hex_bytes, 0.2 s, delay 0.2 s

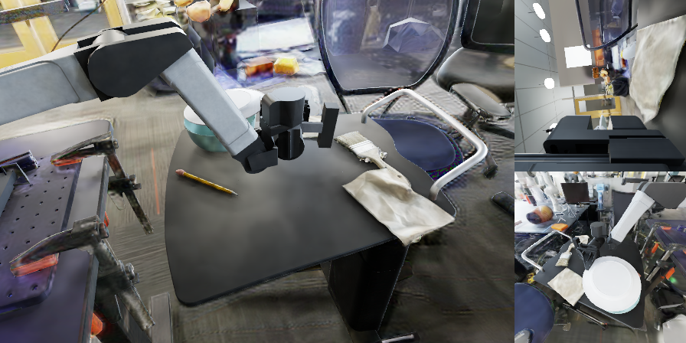R -11 317 655, 0 1 100, -11 99 -1, 3. Camera 422, -5 62 78, 100 7 0

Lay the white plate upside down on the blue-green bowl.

7FF84C8168077F783EFFF
